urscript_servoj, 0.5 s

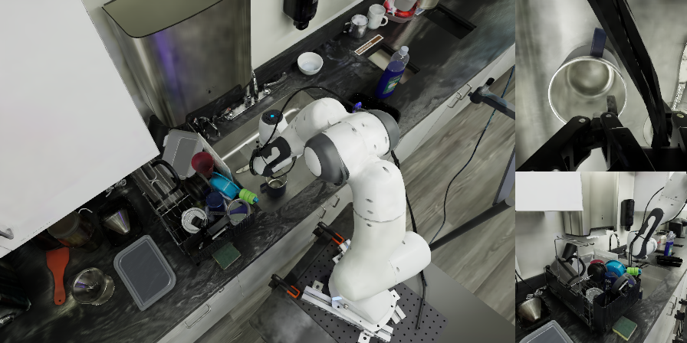R joints -24 32 4 -127 -7 158 85, 515 -174 -4, 0 0 -100, 99 -17 0, 34. Camera 98 344 1251, 31 -33 -89, -74 -67 -1
servoj([-0.4110, 0.5640, 0.0677, -2.2085, -0.1305, 2.7657, 1.4800])
rq_move(151)

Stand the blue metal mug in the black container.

servoj([-0.4074, 0.6398, 0.0534, -2.1806, -0.1367, 2.8108, 1.4815])
rq_move(152)
